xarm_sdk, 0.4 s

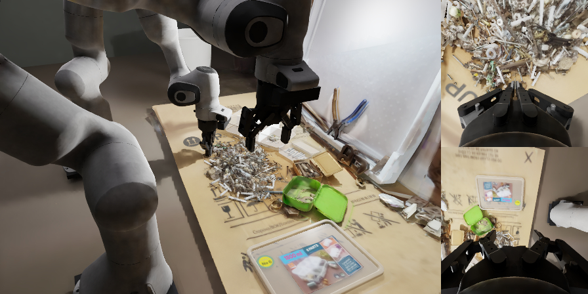R 329 -303 302, -3 1 -100, -100 1 3, 85. L 371 133 20, 0 0 -100, -69 -72 0, 4. Camera -20 -766 647, 38 76 -53, 90 -44 0
right.set_servo_cartesian([328.9, -303.1, 301.7, 178.4, 0.3, -90.4])
right.set_gripper_position(850)
left.set_servo_cartesian([371.1, 132.9, 19.7, -179.9, -0.1, -44.0])
left.set_gripper_position(44)

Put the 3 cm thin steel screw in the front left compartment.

left.set_servo_cartesian([375.8, 143.5, 83.3, -180.0, 0.5, -46.0])
left.set_gripper_position(2)
